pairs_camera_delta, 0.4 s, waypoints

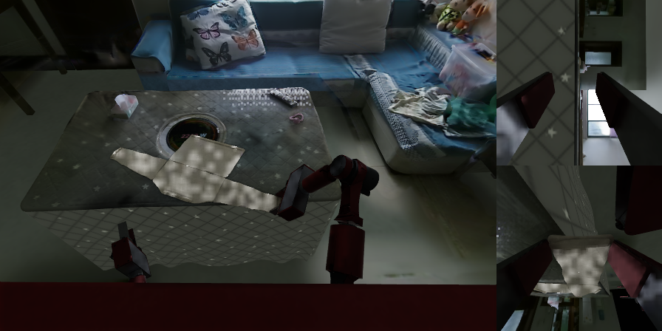R 98 126 794, -43 43 80, -35 73 -58, 62. L -392 207 758, -46 -69 55, 0 -62 -78, 46. Base. Head 0 52. Camera 722, 0 -62 -78

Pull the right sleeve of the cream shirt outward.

R: position x=+20 y=-25 z=+17 rotation rx=-0.4 ry=-6.2 rz=-9.9 grip=-41 | L: position x=-3 y=-1 z=-4 rotation rx=+0.1 ry=-0.2 rz=-0.1 grip=+1 | base forward=+0 left=+0 turn_left=+0.0
